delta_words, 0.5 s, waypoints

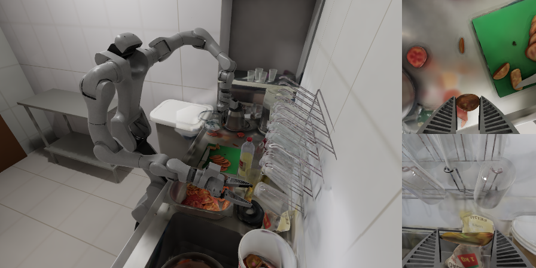R 200 670 530, 95 20 -24, -24 -1 -97, 89. L 155 721 1187, 0 100 0, -63 0 -78, 39. Camera 878, 0 56 83, 100 0 0

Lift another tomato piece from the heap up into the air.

R right 5 up 1 near 51 cw 4 close 5 L left 11 up 58 near 22 cw 11 close 1
